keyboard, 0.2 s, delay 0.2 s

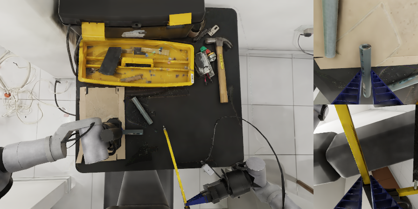R 187 723 -316, -95 7 -29, 14 97 -22, 18. L -72 833 -60, 14 99 0, 1 0 100, 20. Camera 870, 10 99 7, 100 -10 0

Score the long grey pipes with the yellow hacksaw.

R> x18 L> a21 r2 w15 e4 x20
